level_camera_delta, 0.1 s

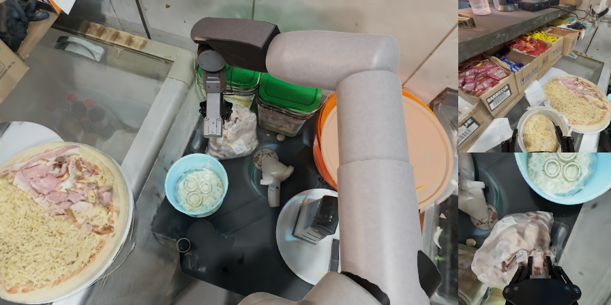R -38 772 420, 0 99 -11, -100 1 5, 25. L -543 434 -166, -26 59 77, 95 -1 32, 70. Camera 885, 0 92 38, 100 0 0

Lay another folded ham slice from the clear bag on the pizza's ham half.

R499503500500500501499
